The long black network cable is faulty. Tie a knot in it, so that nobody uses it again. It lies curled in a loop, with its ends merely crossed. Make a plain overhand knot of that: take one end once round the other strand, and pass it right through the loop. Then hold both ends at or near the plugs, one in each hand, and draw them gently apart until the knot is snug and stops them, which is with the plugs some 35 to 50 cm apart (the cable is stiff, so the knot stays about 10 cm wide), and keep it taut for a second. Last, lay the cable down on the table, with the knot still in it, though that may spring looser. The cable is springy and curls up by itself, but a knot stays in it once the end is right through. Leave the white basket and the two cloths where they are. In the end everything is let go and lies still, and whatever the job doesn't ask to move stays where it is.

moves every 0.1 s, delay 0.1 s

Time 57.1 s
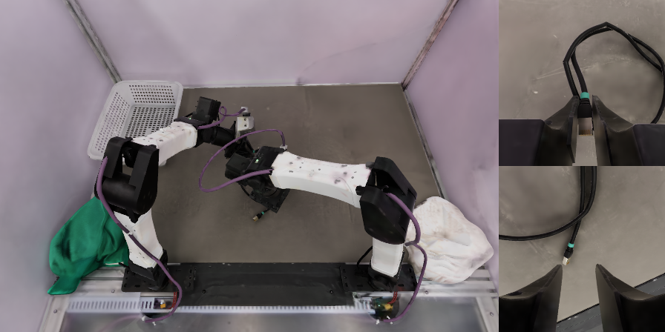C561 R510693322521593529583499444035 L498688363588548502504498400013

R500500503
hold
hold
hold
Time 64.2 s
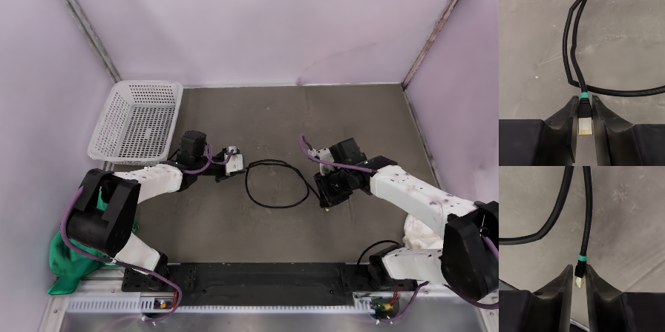C561 R551701325466592520583519553013 L491692350588543522508533406013

R520490520504467508490 L500497502515498499490
R521489522504467508490 L501497501515498499490
R522489524504468508490 L501497501515498499490
R522489526504469508490 L501497501516498500490
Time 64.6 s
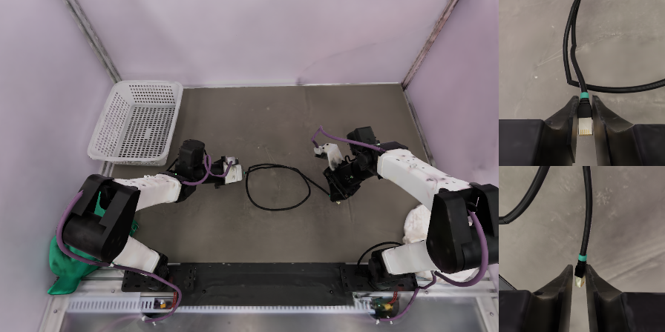C561 R558700331458590509565524572013 L490694347588540526508541409013

R522490526505470508490 L501498500515498500490
R523490525505470508490 L501499500515498500490
R522490522505471508490 L501498500515498499490
R521490519504473507490 L500499501514498499490
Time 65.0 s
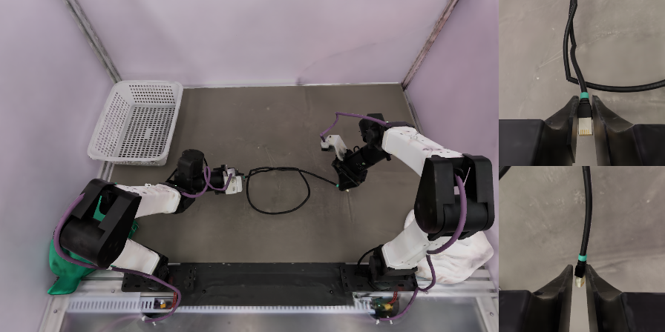C561 R565700340452588498543526587013 L490695344588538530508549413013

R515490512504479506490 L500497504512498499490
R513490508504480506490 L500496505512497499490
R513490506503480506490 L499498505512497500490
R512491506503483506490 L499500504510497500490
